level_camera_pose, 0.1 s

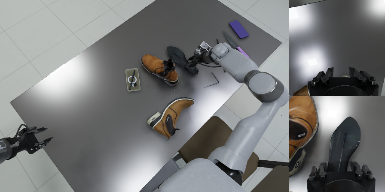R 267 1069 688, -42 85 32, 57 -3 82, 57. L -379 777 170, 25 86 44, -55 -25 80, 36. Camera 1104, 0 92 39, 100 0 0
R567767422458585532557497582057 L405694292525586544445475580036

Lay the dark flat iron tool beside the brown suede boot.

R567772422458585533557496582016 L405694292525586544445475580037
